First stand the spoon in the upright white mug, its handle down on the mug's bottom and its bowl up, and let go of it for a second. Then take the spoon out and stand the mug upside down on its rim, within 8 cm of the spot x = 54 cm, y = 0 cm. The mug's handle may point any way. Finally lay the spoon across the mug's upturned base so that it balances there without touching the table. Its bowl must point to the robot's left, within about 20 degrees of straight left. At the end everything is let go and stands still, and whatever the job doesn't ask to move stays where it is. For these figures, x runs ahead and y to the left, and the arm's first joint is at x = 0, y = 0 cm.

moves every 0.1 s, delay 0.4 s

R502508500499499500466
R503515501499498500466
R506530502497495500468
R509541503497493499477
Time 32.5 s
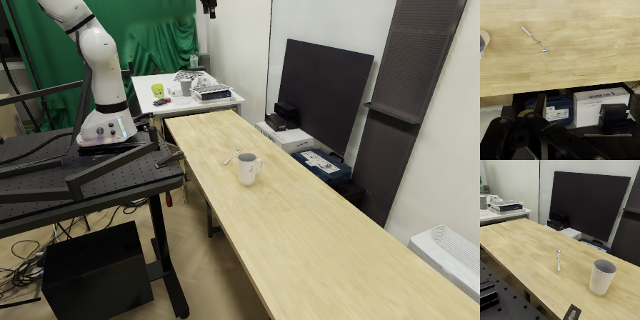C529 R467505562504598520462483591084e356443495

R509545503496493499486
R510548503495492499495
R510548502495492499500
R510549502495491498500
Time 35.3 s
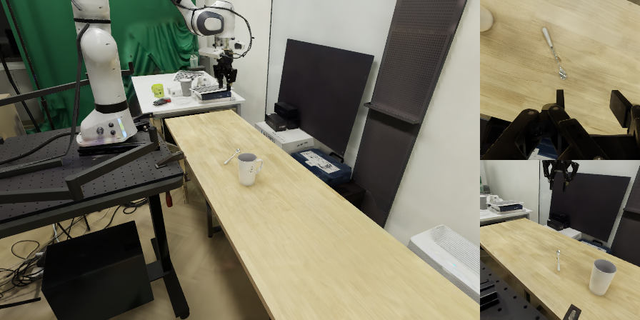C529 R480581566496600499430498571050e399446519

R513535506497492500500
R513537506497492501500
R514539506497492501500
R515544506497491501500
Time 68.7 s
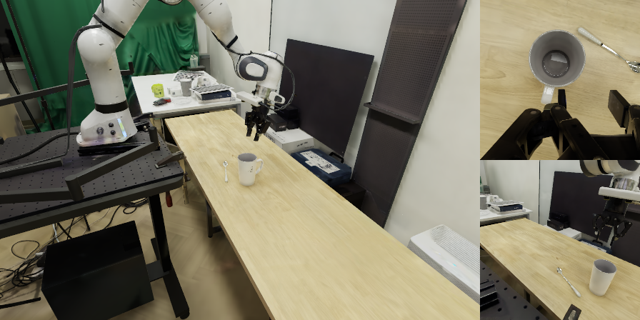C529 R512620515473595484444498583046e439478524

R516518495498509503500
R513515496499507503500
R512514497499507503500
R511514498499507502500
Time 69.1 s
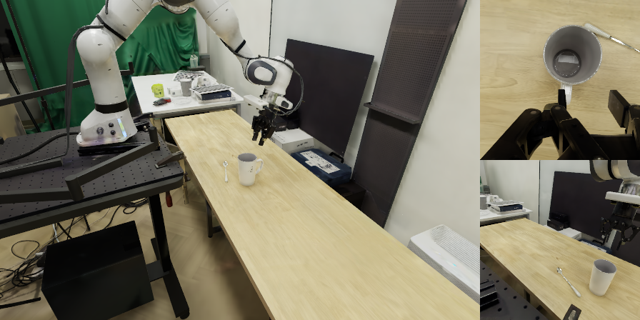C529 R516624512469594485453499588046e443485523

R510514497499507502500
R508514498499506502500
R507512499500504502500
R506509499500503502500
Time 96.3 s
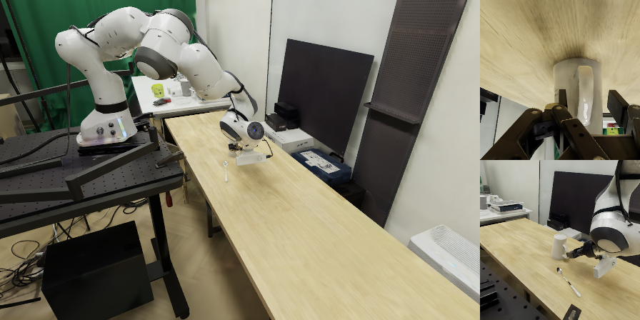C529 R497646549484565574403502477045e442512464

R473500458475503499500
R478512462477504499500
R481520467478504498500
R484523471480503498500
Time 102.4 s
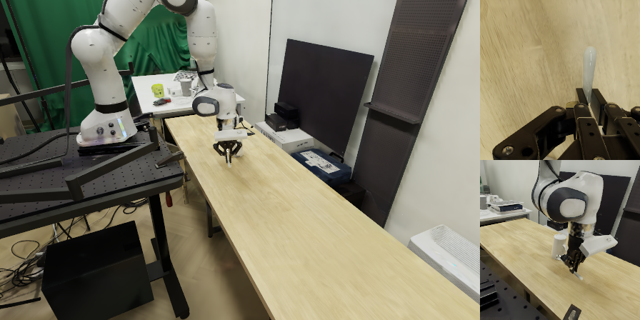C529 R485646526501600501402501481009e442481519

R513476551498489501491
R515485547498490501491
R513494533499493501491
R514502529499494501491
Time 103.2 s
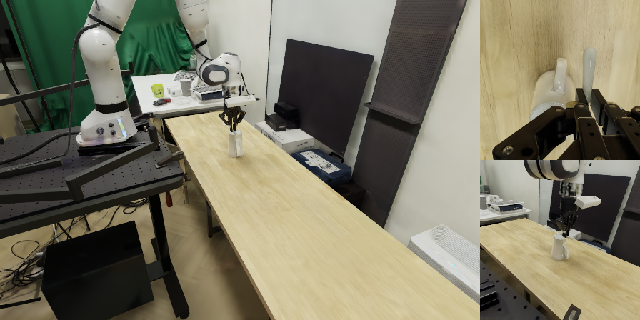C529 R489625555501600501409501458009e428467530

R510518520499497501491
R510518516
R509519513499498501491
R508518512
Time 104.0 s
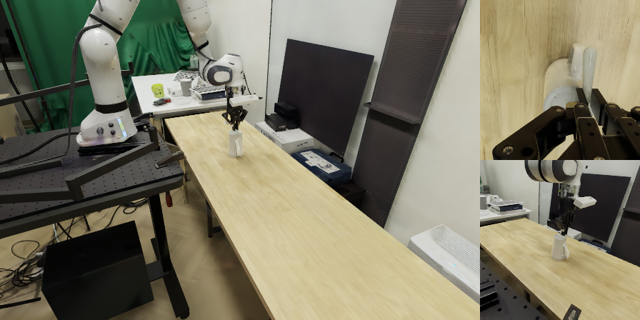C529 R491628563500600500412500453009e429471534

R506513510
R507511510
R507510509
R507509509
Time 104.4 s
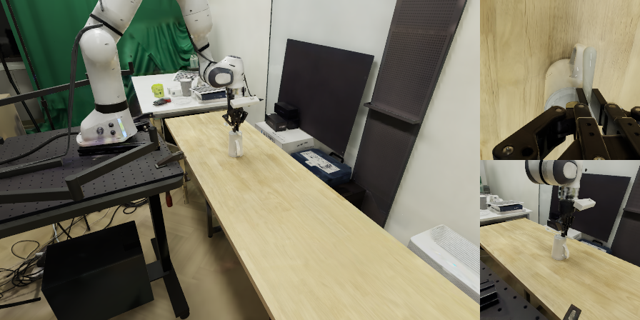C529 R491630563500600499412500452009e430473535

R506509509
R505509508
R504507506
R502504503
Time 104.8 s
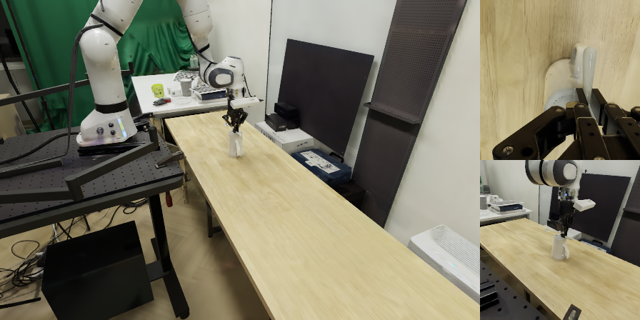C529 R492631564500600499413500452009e431474535

hold
hold
R498497499
R498498499
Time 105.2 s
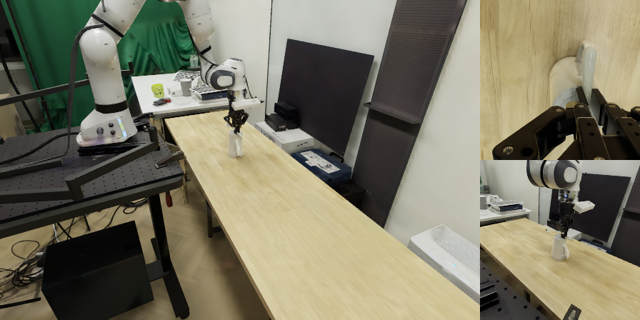C529 R493634566500600500413500451009e432476536

R498498499
R498498499
R498498499
R498498500
R499497500
R499497500
R499497500500500500531
R499498500500500500532
R499498500500500500530
R498498499500500500521
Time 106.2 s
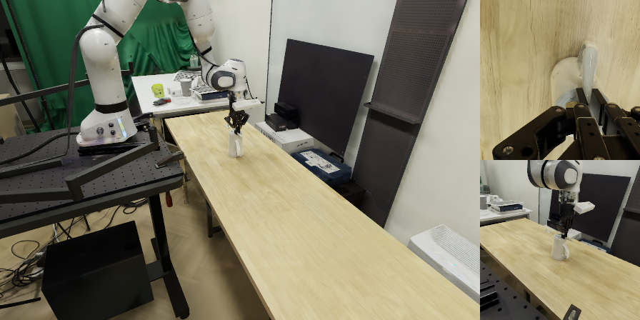C529 R493634566500600500413500451009e433476536

R498499499500500500513
R498500499500500500505
R498500499
R498500499
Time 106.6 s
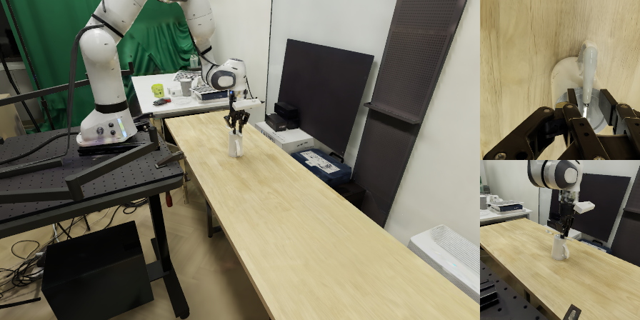C529 R494633566500600500413500451035e433476536

hold
hold
hold
hold
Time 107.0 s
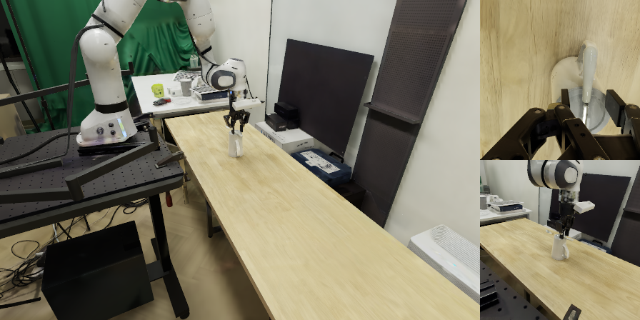C529 R493633566500600500413500451040e433476536

hold
R500494500
R500488500
R500470500
R500453500
R499438499499500501540
R498428498499500501540
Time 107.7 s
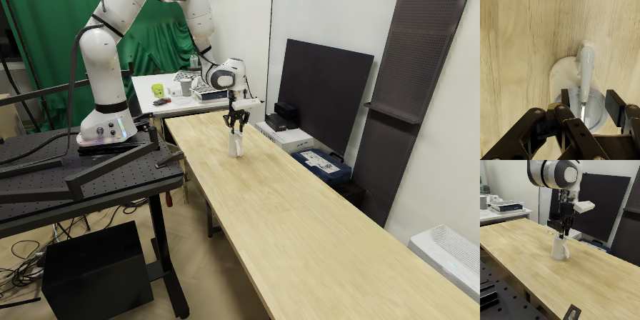C529 R493632566500600500413500451040e431474535

R497437497499500500540
R496449496499500500533
R495471494499500500525
R496488494498500500516
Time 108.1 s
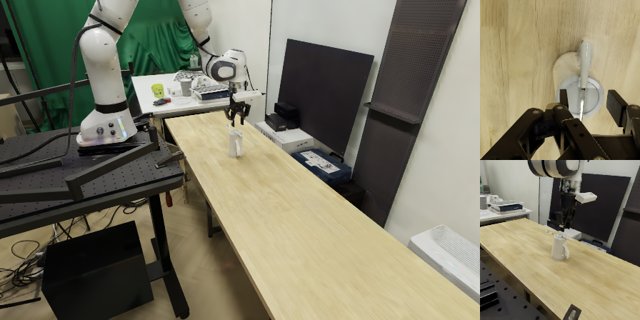C529 R494618567499600501413500451052e426467532

R499499495498500500508
R501503496
R502503497
R503502498
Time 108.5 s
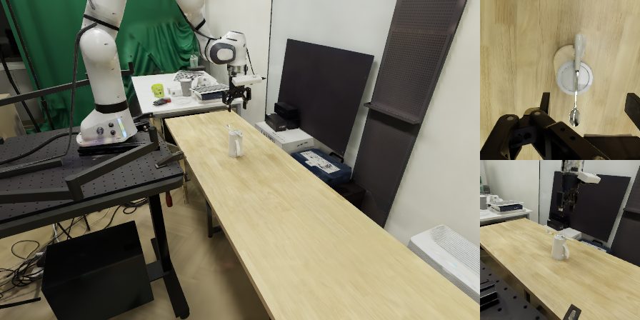C529 R493605567499600501413500451085e419459528

R504502498
R503502499
R503502500
R503502501
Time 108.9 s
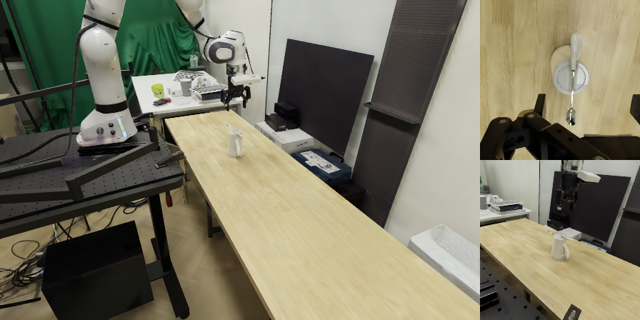C529 R492605566499600501413499451085e418458528

R503502501
R503502501
R503502501
R503501501
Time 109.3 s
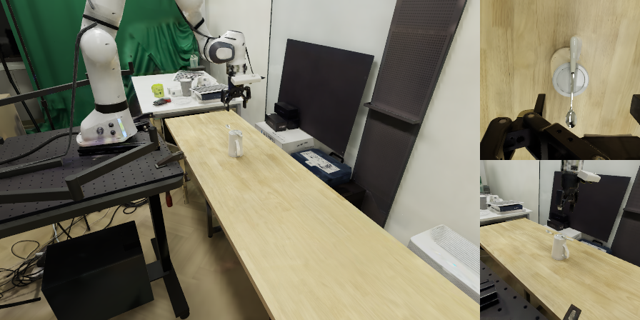C529 R492605566499600500413499451085e418458529

R502501501
hold
hold
hold
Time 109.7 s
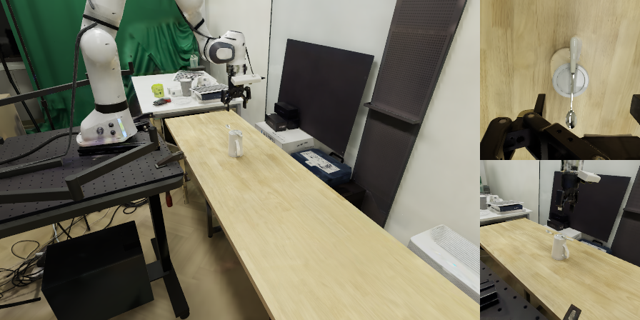C529 R493606566499600500413499451085e418459529

hold
hold
hold
hold
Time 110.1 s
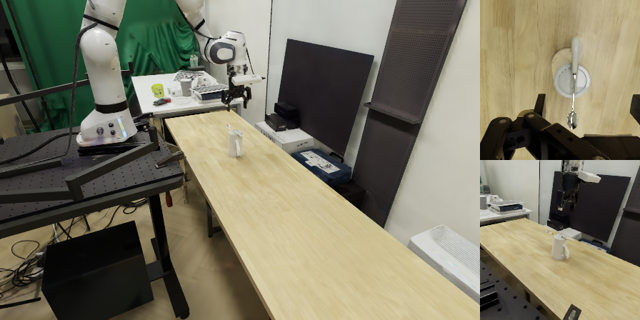C529 R493606566499600499413499451085e418459529

hold
hold
hold
hold
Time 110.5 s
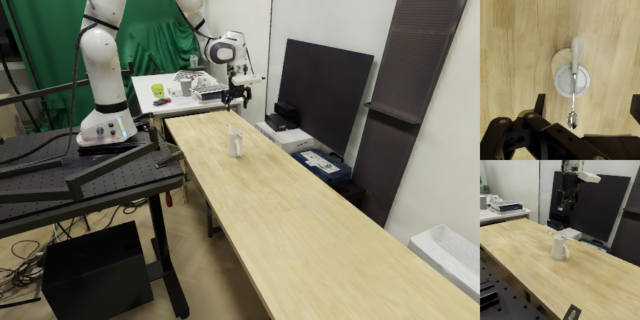C529 R493606566499600499413499451085e418459529

hold
hold
hold
hold
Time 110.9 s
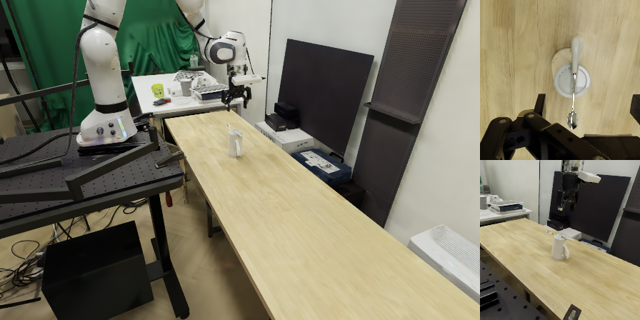C529 R493606566499600499413499451085e418459529

done
